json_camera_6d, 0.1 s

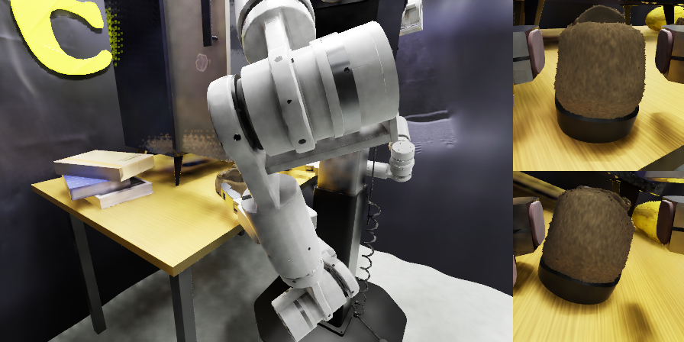R 137 -74 1179, -80 -19 56, 56 -56 61, 101. L -43 45 828, -41 -29 86, 91 -12 40, 102. Camera 362, 0 -95 -31
{"right": {"position": [0.137, -0.074, 1.179], "rotation": [-0.199, -0.806, -0.558, 0.560, -0.561, 0.610], "gripper": 0.101}, "left": {"position": [-0.043, 0.045, 0.828], "rotation": [0.010, -0.950, -0.312, 0.910, -0.120, 0.396], "gripper": 0.102}}

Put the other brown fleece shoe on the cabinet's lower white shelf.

{"right": {"position": [0.138, -0.071, 1.180], "rotation": [-0.165, -0.840, -0.517, 0.571, -0.509, 0.644], "gripper": 0.101}, "left": {"position": [-0.047, 0.046, 0.835], "rotation": [0.010, -0.950, -0.313, 0.909, -0.122, 0.398], "gripper": 0.102}}
